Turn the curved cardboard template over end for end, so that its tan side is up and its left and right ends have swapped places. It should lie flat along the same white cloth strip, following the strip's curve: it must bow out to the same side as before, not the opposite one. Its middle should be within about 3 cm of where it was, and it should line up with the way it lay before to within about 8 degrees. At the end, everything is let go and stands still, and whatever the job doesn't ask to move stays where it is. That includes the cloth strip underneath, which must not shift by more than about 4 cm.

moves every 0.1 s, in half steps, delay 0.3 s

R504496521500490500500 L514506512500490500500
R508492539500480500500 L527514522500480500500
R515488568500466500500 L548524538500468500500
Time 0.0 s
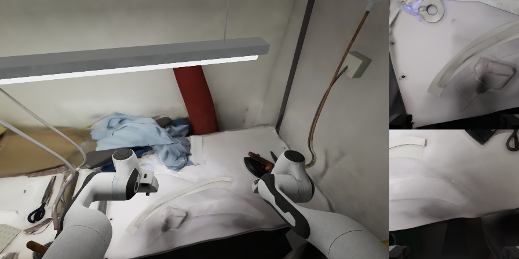C545 R592711354500600497600500498078e591624241 L437711355500600496600500500078e439623243

R521490590498456499500 L564536549498458499500
R520498580496464500500 L555536544497466498500
R518504588494460499500 L559542551494464499500
R519504593494454499500 L561544554495458497500
R519502597495446497495 L567548560497450498500
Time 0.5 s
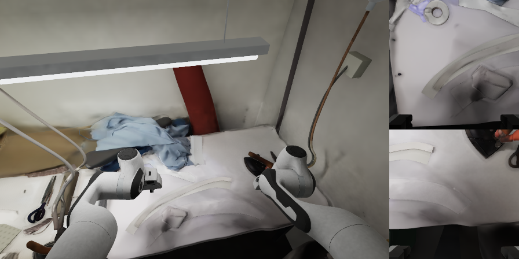C545 R594707362499600500599501515077e592622246 L443714360499600499598501518078e440622247

R522498601495444497495 L571550562497448498500
R521498598497442498492 L569554561495446497500
R519500593497442498500 L566556559496446495500
R519502586496442500500 L559556558496444495493
R517502580497442501500 L558558557497444496493
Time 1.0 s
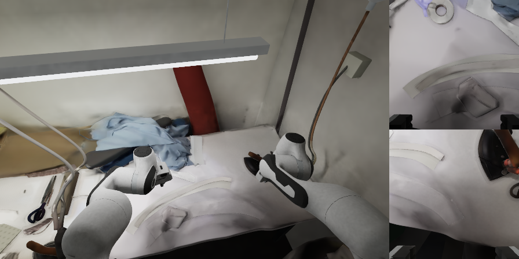C545 R597705376499600500590501544069e594618261 L454720368499600499589502545078e442619261

R515502572498444508494 L554558555497444496500
R512502566499446513494 L553560552497444496500
R506502558499450522494 L551560549497446498494
R505502553500450525500 L547562547497446498494
R502502547501452530500 L543562547497446498494
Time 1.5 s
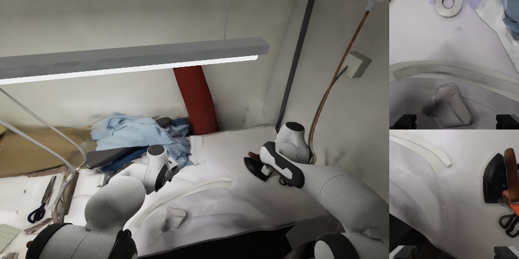C545 R601703389496600501566502575059e595617273 L465730377500600500566500575069e444618278

R501504544503452531500 L539564545497446501500
R499504538505454532495 L536566543497448501500
R498504536507456533495 L536568543499448502500
R497506530508458534500 L535568540499448502495
R498506529510458535500 L534570537499448502495
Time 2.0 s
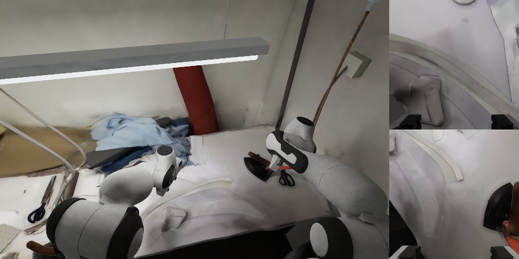C545 R602702396477597502539508592054e596618281 L473739383501600499536500593061e445620292

R497506526512460536500 L534570533497448501494
R496506523513462539500 L534572530497448501500
R496506520515464538500 L530572528499448502500
R497508519516466536500 L526574528499448502500
R498510515511476526500 L522576526499448502500
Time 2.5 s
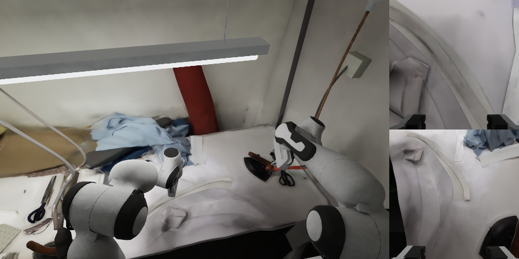C545 R601701398455589502514505599051e597618286 L479750388501600500502500600052e445624305

R501510514505486516500 L519576524499448502500
R502508513501494507500 L517578523499448502500
R500506512500496504500 L514578519501450503500
R500506509 L512560516501464503500
R500506509 L508556514501480503500
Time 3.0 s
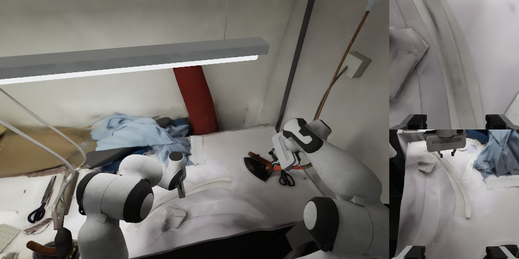C545 R601701399445583501502500600051e597619289 L482760391501600500471501596052e447628314

R501508507 L505550512501490503500
R503508506 L503546511
R504506505 L501544510
R503502502 L504540509
L505538507499498502500
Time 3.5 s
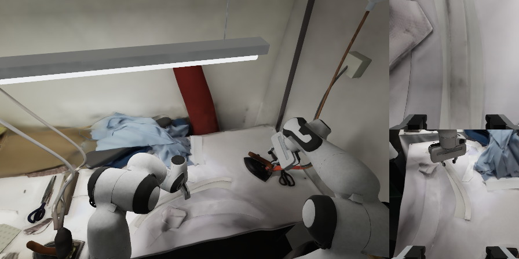C545 R601702400443582501501500600051e597619291 L483769392501600500456500590052e449633321

R499496497 L505534507
R499496497 L505534507
R497496496 L502534508
R497498496 L502528508
R497498496 L503524506
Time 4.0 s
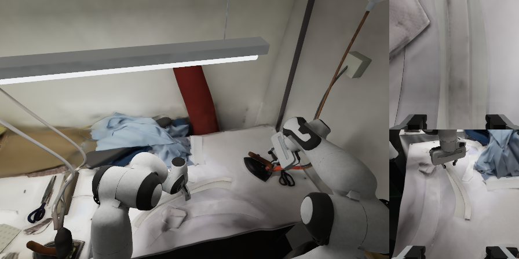C545 R601702401443582500501500600051e597620292 L483773392501600499455501589052e450636325

R497498496 L503518506
R497498496 L502514505
R497498496 L502514505
R497498496 L502514505
R497498496 L503512504
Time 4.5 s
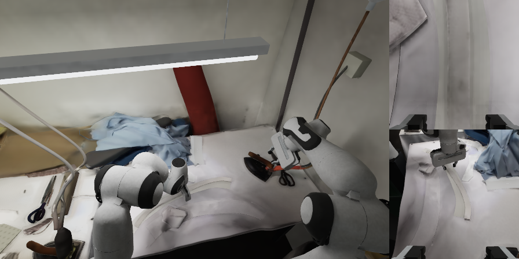C545 R601702401443582500501500600051e597620292 L484775393501600499455501589052e451637326

R497498496 L503510504
R497498496 L502506501
R497498496
R497498496
hold
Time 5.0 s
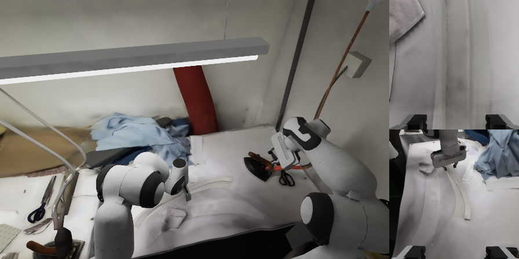C545 R601702401443582500501500600051e597619292 L484777393500600499455501589052e451638327

L498496499
hold
hold
hold
hold
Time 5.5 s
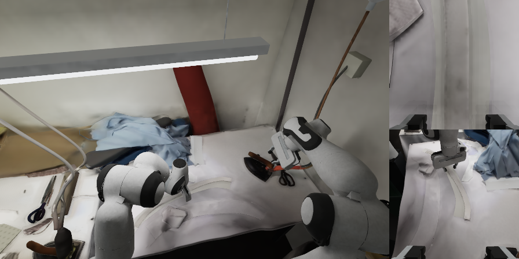C545 R601702401443582500501500600051e597619292 L484777393500600499455501589052e452638328

hold
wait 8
L490508497502500501491
L483516493502500501491
L482520492
L487526491
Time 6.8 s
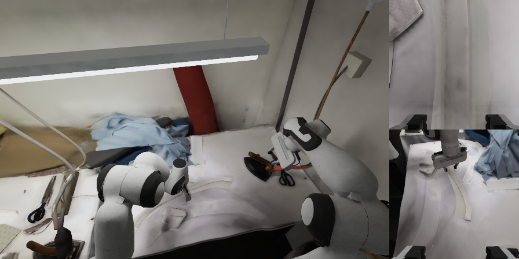C545 R601702400443582500501500600051e597619292 L483777394500600500455500589042e451638328

L496530491
L501534494
L503538495
L505540496
L505542496
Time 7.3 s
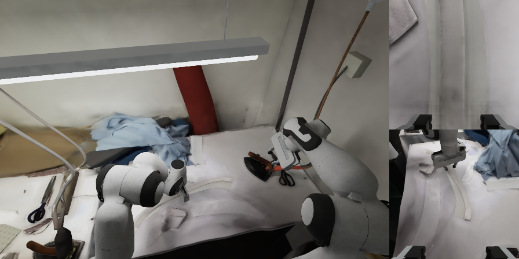C545 R601702400443582500501500600051e597619292 L481778393499600501455499589043e451639328

L505538498
L504532500
L506526501
L505522503
L505520503
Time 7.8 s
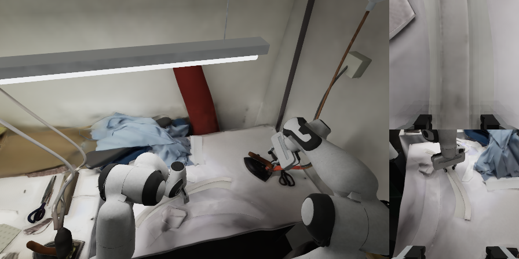C545 R601702400443582500501500600051e597619292 L481782392500600501455499589043e452640330

L505518503
L504514505
L503510506
L502508505
L501508503
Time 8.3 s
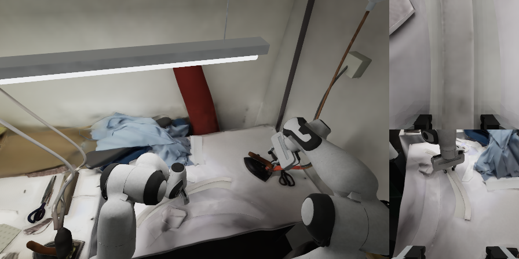C545 R601702400443582500501500600051e597619292 L481783392500600501455499589043e453641330

L501508503
L502508501
L500508500
L500508500498500499495
L500508500498500499495
L500508500498500499490
L499508497497500501490
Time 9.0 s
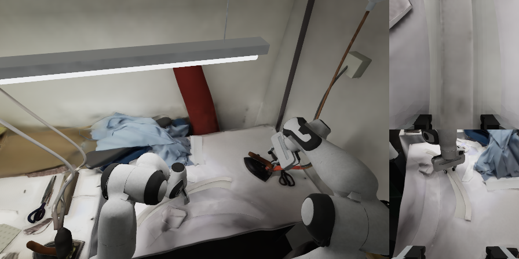C545 R601702400443582500501500600051e597619292 L481783393500600501455499589041e453642331

L499508497497500501495
L497508496497500501490
L497508498497500501495
L497508496497500501495
L497508496497500501495
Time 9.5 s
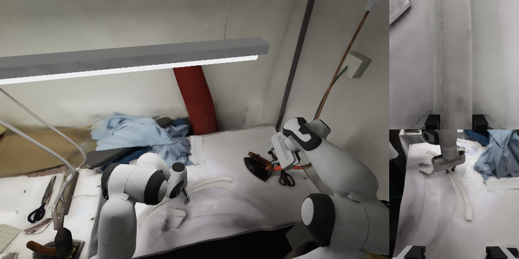C545 R601702400443582500501500600051e597619292 L482783393500600501455499589026e453642331

L497508496497500501505
L497508496
L497508496
L497508496
L497508496
L497508496
L497508496
L497484496
L497462496496502500500
L497432496
L496402495
L497376494
L494390490
L493386484500502491500
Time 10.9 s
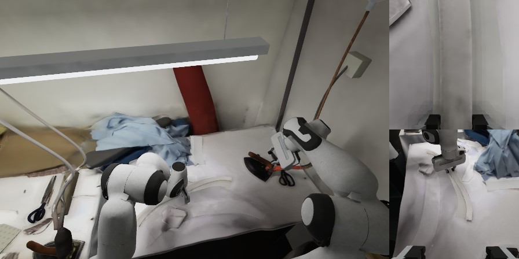C545 R601702400443582500501500600051e597619292 L482781394499600501455499589026e452640329

L494388478502502485500
L493384471502502480500
L488406468502502485500
L489400466505504482500
L496396466508504477500
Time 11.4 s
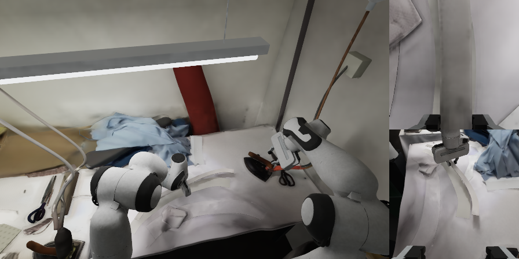C545 R601702400443582500501500600052e597619292 L484764397504600503454499589026e449633320

L501392466511506472500
L501384469513506468500
L502382471516506468500
L502390471516506470500
L508392470516506470500
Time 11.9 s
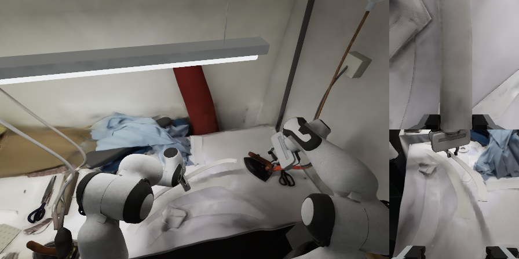C545 R601702400443582500501500600052e597619292 L486747398522597509455502589026e446625309

L513392468516508470500
L513400468515508472500
R492488510498498508500 L516398470516508470500
R481478517498496515500 L522398473517508466500
R478472522497496519500 L522408473515508469500
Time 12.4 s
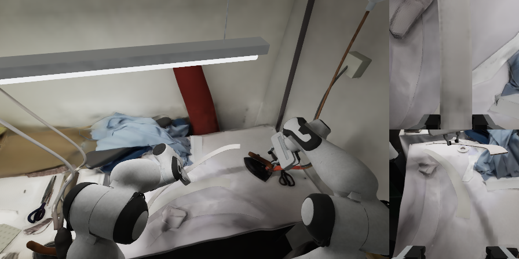C545 R601702400443582500501500600052e597619292 L490731399539591517456501590026e446621298

R459454537497492530500 L530400478519510465500
R444442551496490541500 L541390484521510459500
R430438560495486550500 L551384490524512452500
R424440563494484552500 L559380492525512450500
R421450557495484550500 L561388493525512450500
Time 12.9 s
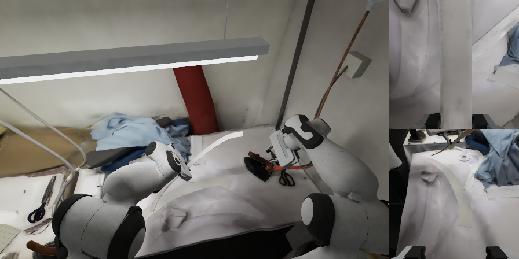C545 R594694402432573497499502600052e597620294 L496715399559577524459503591026e446619288

R419458551496484548500 L561398493524512452500
R436470542499486538500 L549420490521510462500
R434470532501486539500 L548428492520508463500
R430466527502486542500 L551430494521508462500
R437468522501488539500 L550436493520508463500
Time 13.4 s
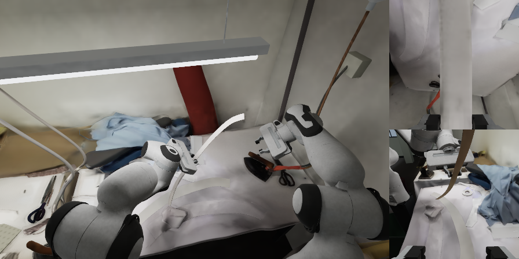C545 R579686407416554490492506599052e595622301 L506700400577557528463504593026e446618284

R430470519501488539500 L552440497520508463500
R425472516501488539500 L556444501520508463500
R426472514503488540500 L555450503520508463500
R422476509503488540500 L560458508520508463500
R420480504503490540500 L559464512519508462500
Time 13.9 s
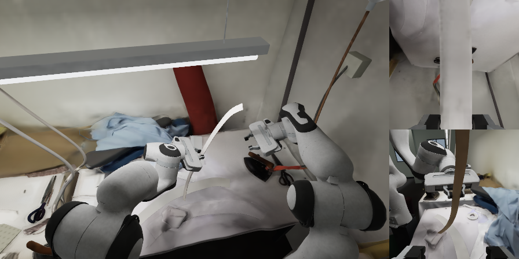C545 R563681408407533483484507599052e593624306 L516691400588537529468504595026e446618286

R424484501502492538500 L557468513519506462500
R440488501503494531500 L546472512516504470500
R450490500502494529500 L540476511517504473500
R459490500503496527500 L535474508515502476500
R465490501504496525500 L531474506515502476500
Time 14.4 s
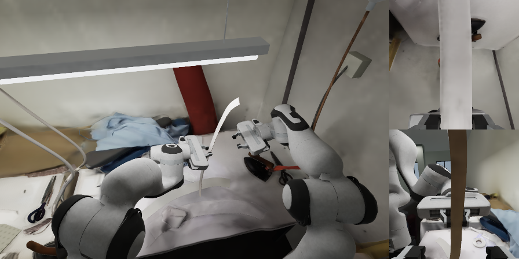C545 R550678407404518478479506598052e592625308 L524688402594520526472504596026e446619290

R470492501505498523500 L528474504513500480500
R474492502504498521500 L525474505512500482500
R477492504504498521500 L521474503514500483500
R481492505504498521500 L521474503514500483500
R481492505504498521500 L520476502513498484500
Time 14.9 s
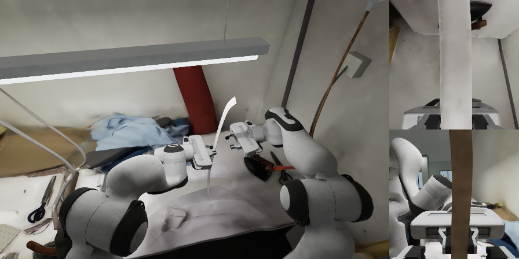C545 R542677405403509475476505597052e590625309 L529687403596511525475504597026e447620295

R483494506505498519500 L520476502513498484500
R485494506504500518500 L518476501512498486500
R491496509505500516500 L514476499511498488500
R495494509506500515500 L510476499513498489500
R499494511506500515500 L507476499512498491500
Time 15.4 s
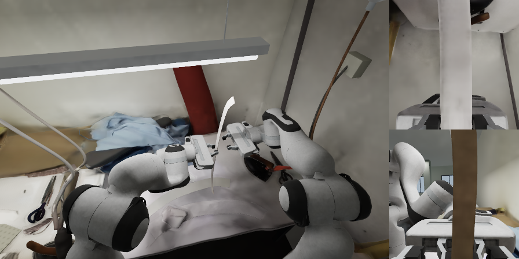C545 R539677404403505474475504597052e590625309 L531687403597506524476504597026e447621297

R500494512507500513500 L507476499512498491500
R500494512507500513500 L507476499512498491500
R500494512507500513500 L505480498509498491500
R501496510503500511500 L504486497507498495500
R504500509502500508500 L502492497
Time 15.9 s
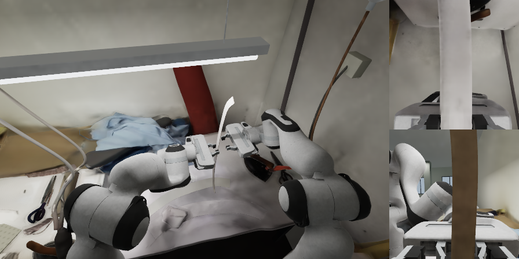C545 R538676404403504474474503597052e590625310 L532686404597503524476502597026e447621297

R505500507 L500496496
R505498507 L497498496
R503494506 L497498498
R500494504 L495498497
R497496501 L495498497
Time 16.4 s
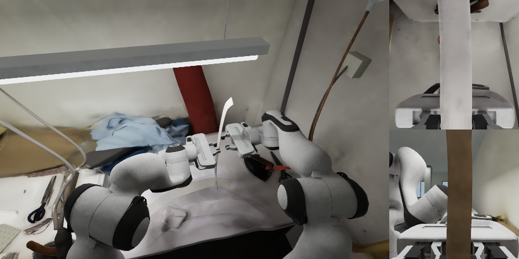C545 R538677405403499475475500597052e589626311 L533684404597500525475500597026e447621297

R497498501 L495498497
L497498498
L497498496
L498498495
L498498495
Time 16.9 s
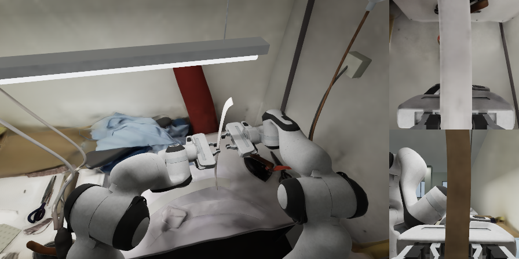C545 R538676405403499474474499597052e590626311 L533684404597500525475500597026e447621297

L498498495
L497500496
L497500496
L497502496
L497502496
L499502497
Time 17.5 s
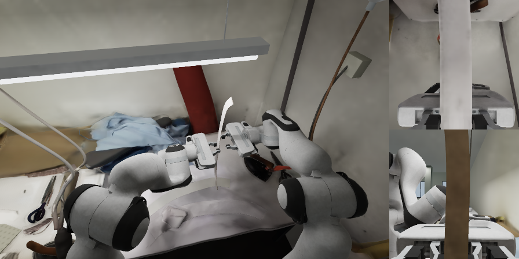C545 R538676405403499475475500597052e590626311 L533684404597500525475499597026e447621297

hold
hold
hold
hold
R487502495
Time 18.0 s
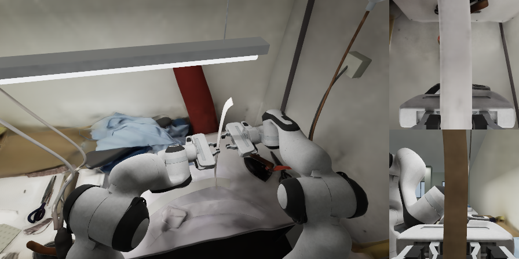C545 R538676405403499474474500597052e589626311 L532684403597501525475500597026e447621297

R476502494
R470500492
R468500492501502498500
R473500492
R474498493
R475498491
R475496491
R478494490500506500500
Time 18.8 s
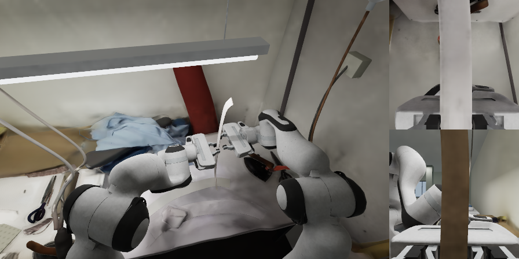C545 R534676405404500473473500596052e589626311 L532684403597501525475500597026e447621297

R484494491500506500500
R489492491500506500500
R493492492500506500495
R493492492500506500495
R493492492499506502495
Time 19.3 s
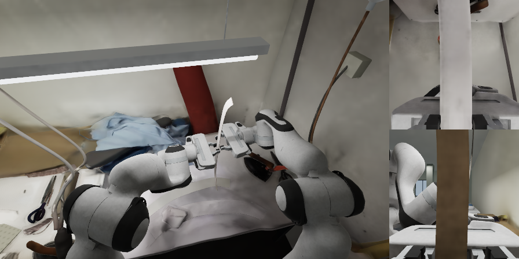C545 R531677404404501472472500596052e588626311 L532684403597501525475500597026e447621297

R493490492499506502490
R494492490499506502490
R497494489500506500490
R501496494500504500490 L506502494
R505498496500502500490 L505502496
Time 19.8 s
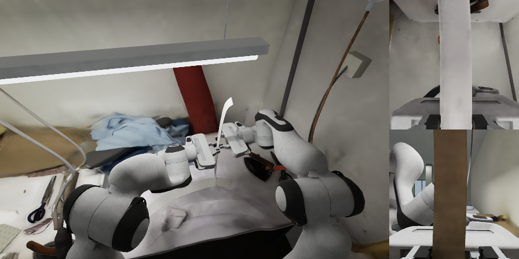C545 R530676404404500473473500596028e588626311 L532684404597500526474500597026e447621297

R505500498500500500490 L502502497
R502502501500500500495
R501502503502500501495 L497504501
R501502503502500501495 L497504501
R501502503502500501505 L497504501
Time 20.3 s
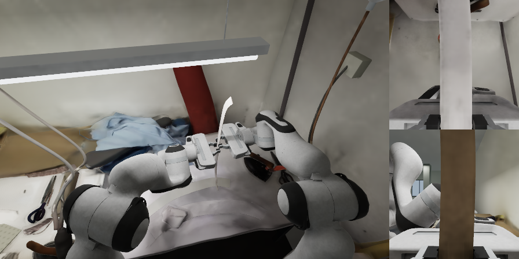C545 R530676403403501476476500597026e588625308 L533684403597500525475500597026e447621297

L497504501
L497504501
L497504501
L497504501
L497504501
L497504501
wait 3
L500502500499500502525
L500502500499500502525
L500500500498500499516
L503496499
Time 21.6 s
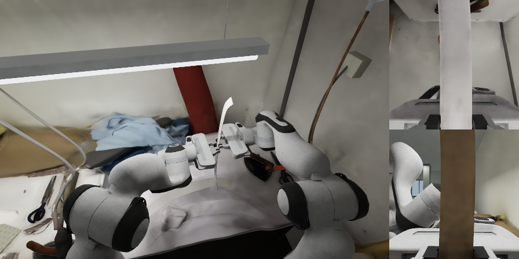C545 R530676403403501476476499597026e588625308 L532684403597501525475500597043e447621297

R494500499 L504496500
R494500499 L504494500
R494500499 L504494500
R496500500 L504494500
L477496496498502503500
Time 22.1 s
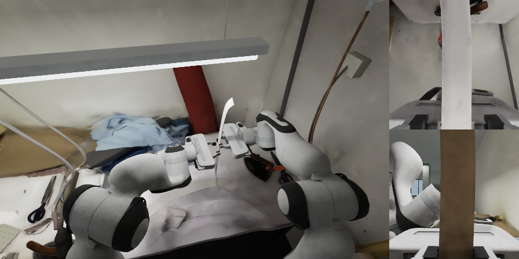C545 R531676403403501476476499597026e588625308 L532685403597501525475500597049e447621297

L449496490499504511500
R500502500499498493500 L421496486498508515500
R502502501501498487500 L398494482498508520500
R502504501501496482500 L388494479498508520500
R502504501501496482500 L418494480498506515500
